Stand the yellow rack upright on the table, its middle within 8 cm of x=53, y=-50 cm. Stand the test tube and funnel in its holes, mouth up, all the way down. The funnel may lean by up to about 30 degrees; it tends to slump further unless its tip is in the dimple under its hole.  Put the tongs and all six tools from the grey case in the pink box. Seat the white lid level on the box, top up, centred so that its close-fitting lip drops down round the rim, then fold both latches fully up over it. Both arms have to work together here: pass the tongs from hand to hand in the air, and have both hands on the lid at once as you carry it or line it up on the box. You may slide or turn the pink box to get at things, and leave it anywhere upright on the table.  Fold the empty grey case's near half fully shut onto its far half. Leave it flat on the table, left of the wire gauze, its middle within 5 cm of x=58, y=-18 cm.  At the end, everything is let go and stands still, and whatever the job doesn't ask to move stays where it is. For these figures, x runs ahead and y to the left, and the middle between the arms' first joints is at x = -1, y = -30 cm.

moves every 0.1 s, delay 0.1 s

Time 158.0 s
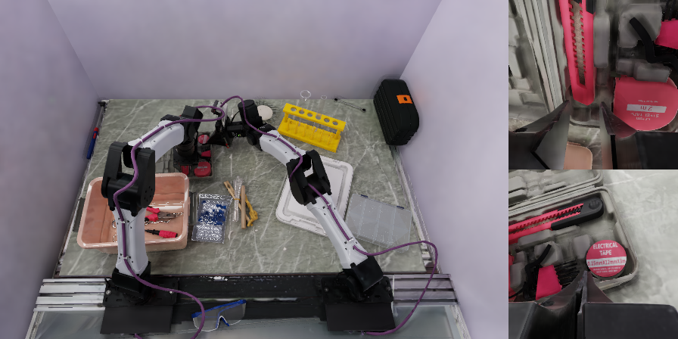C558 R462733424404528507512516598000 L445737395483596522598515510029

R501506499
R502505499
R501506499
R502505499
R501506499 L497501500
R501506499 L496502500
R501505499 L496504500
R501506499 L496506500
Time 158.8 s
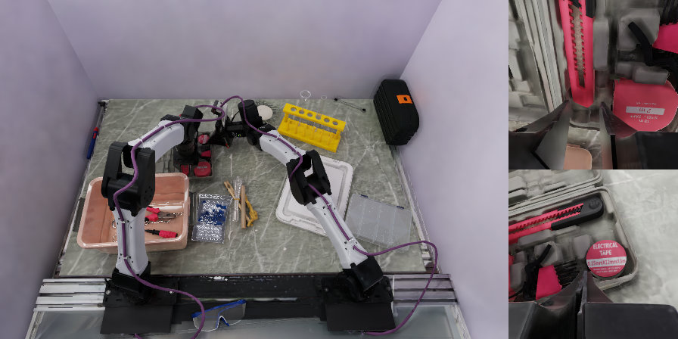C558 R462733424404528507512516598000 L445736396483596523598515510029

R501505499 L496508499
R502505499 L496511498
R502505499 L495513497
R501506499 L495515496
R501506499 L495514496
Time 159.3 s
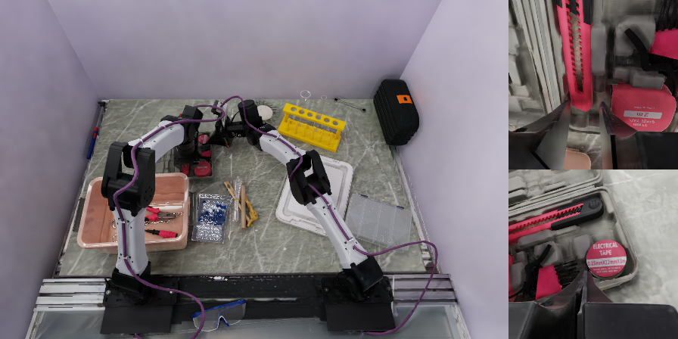C558 R462733424404528507512516598000 L445737397484595525598514510029

R501505499 L495513495
R501505499 L495512495497499501500
R502505499 L495512494497499501500
R501505499 L495512494497499501500
R501506499 L495512494497499501500
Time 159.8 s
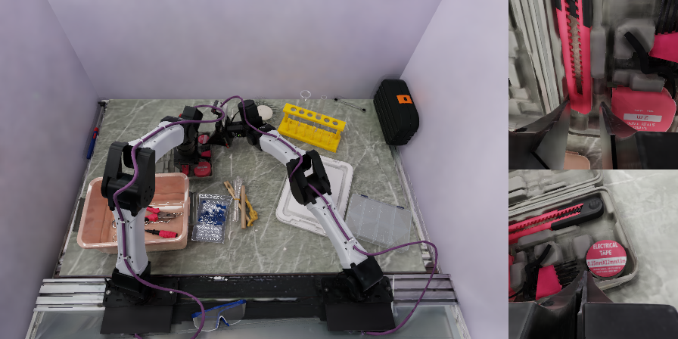C558 R462733424404528507512516598000 L445738397484595526599514510029

R501505499 L496510494497499501500
R501505499 L497508497
R501506499 L499506498
R501505499 L499506498
R501505499 L499504498
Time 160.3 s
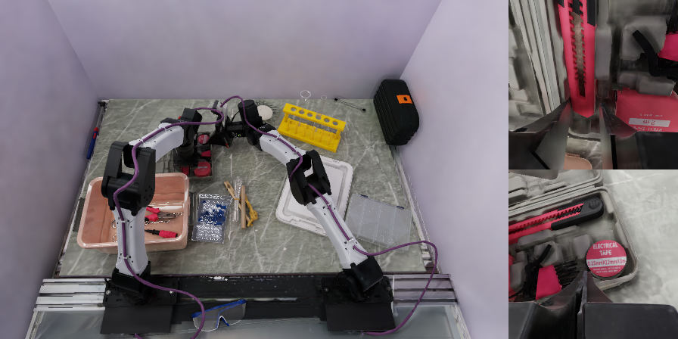C558 R462733424404528507512516598000 L444740396483595525598514511029

R501505499 L499501498
R502505499 L499501498
R502506499 L499501498
R501505499 L499501498
R501506499 L499501498
R502505499
R502505499 L499501498
R501505499
R501506499
R502505499
R502505499 L499501498499500500471
R502505499 L499501498499500500471
R501506499 L501500500499500500479
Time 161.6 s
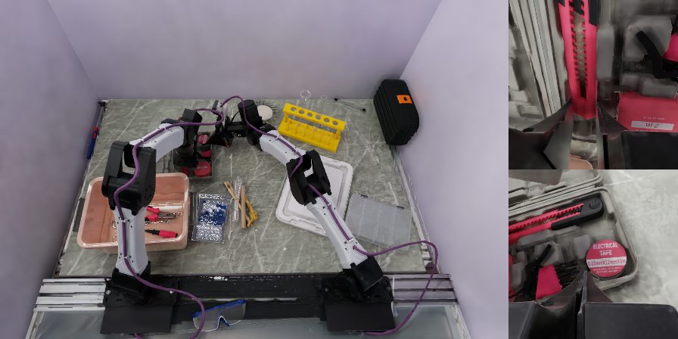C558 R462733424404528507512516598000 L444740396483596524598515511022

R502505499 L501500499499500500479
R502506499 L501500499499500500479
R501505498 L501494499
R501505498 L501489499
R501505498 L501484500
R501505498 L501479501
R501506498 L501470501
R501505498 L501463501
R502505499 L501454501
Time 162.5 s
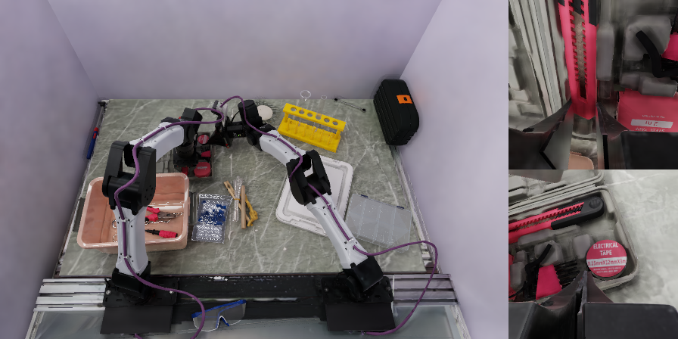C558 R462733423404528506511516598000 L444739396482596522598516511022

R502505500 L501448502
R502504501 L501454503503500499490
R502504501 L501460503504500498490
R503505502 L502468506506500498490
R504505502 L504470509508500498490
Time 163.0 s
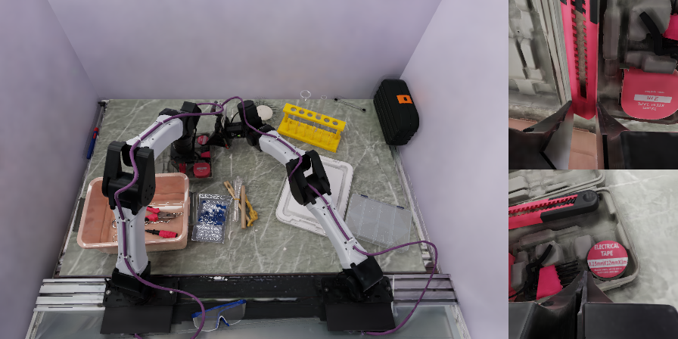C558 R461733423404528505510516598000 L443733393481597516598518510022

R504505502 L505470511509500497490
R504505502 L505470512509500497490
R504505502 L505472512509500497490
R504505502499502498500 L505479511508500498490
R504505502499502498500 L503491507505500499490
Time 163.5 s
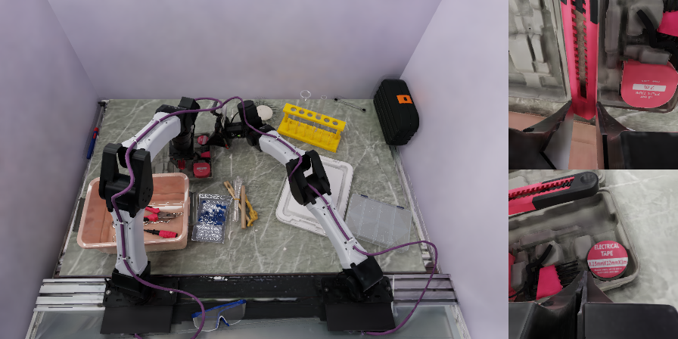C558 R461733423404528505510516598000 L443726394482596520598516510022

R504505502499502498500 L502502503
R504505502499502498500 L502507501
R504505502499502498500 L502507501
R504505502499502498500 L502507501
R504505502499502498500 L501507501
R504505502499502498500 L500507500
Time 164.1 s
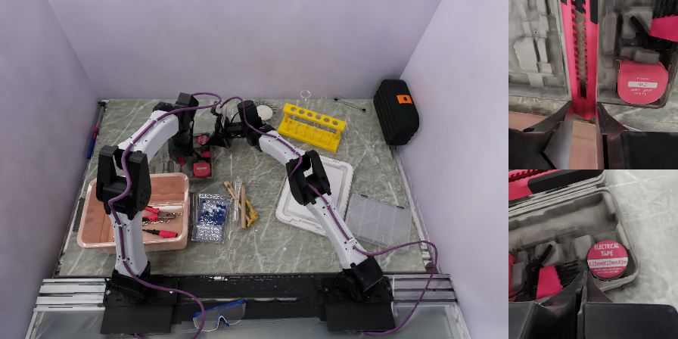C558 R461733423404528505510516598000 L444724396483596524598515511022

R504505502499502498500 L499507499
R504505502499502498500 L499507498
R504505502499502498500 L499507497
R504505502499502498500 L499507497
R504505502499502498500 L499505497
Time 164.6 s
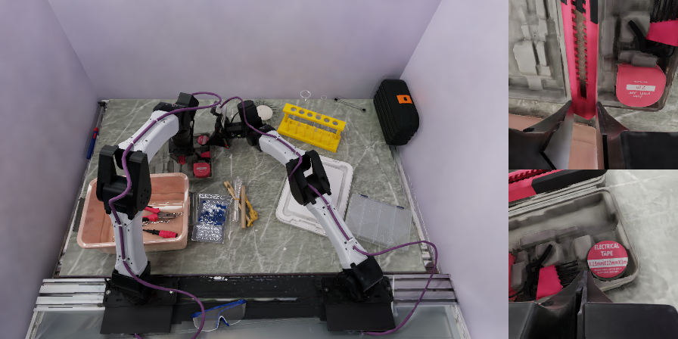C558 R461733423404528505510516598000 L444724397483595525598515512022

R504505502499502498500 L499504497
R504505502499502498500 L499502497
R504505502499502498500 L500500498
R504505502499502498500
R504505502499502498500
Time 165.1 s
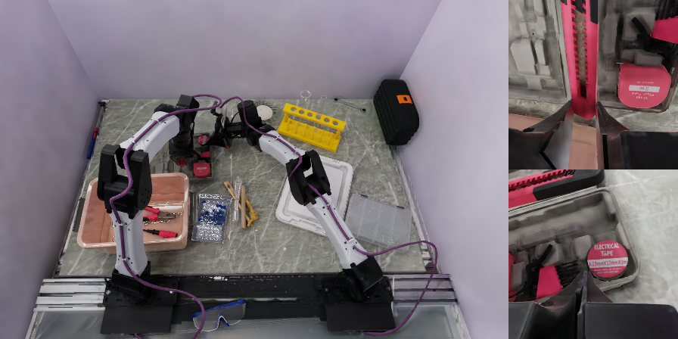C558 R461733423404528505510516598000 L443726396482596523598515511022

R504505502499502498500
R504505502499502498500
R504505502499502498500
R504505502499502498500
R504505502499502498500
R504505502499502498500
R504505503499502498500
R504505502499502498500 L496482494501492499490
R504505502499502498500 L491467488503484499490
R504505502499502498500 L487451482504477499490
R504505502499502498500 L485436481507473498490
R504505502499502498500 L484428480510471498490
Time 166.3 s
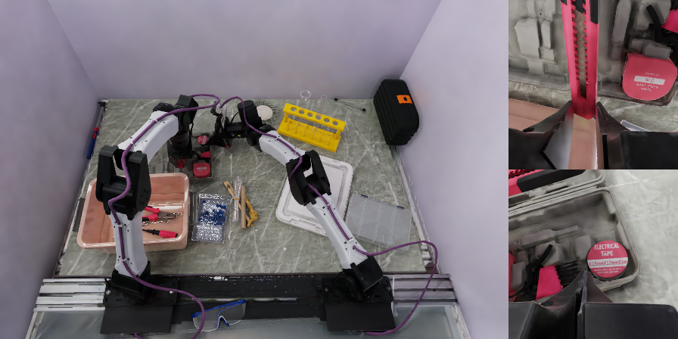C558 R461733423404528505510516598000 L442722392479596519596516523022

R504505502499502498500 L481430477509470498490
R504505502499502498500 L480441467507469499490
R504505503499502498500 L481450461506469498490
R504505502499502498500 L484461454506471498490
R504505502499502498500 L487469449506473498490
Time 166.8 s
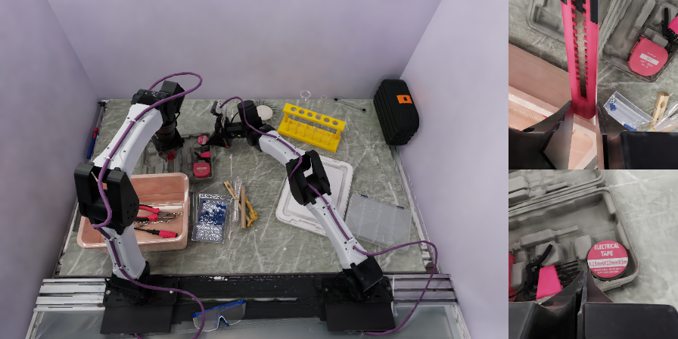C558 R461733423404528505510516598000 L439701384475594522583509554022

R504505502499502498500 L488481453504477498490
R504505502499502498500 L490491453503479498490
R504505502499502498500 L492497454503481498490
R504505502499502498500 L493501449504481498490
R504505502499502498500 L495498462504486499490
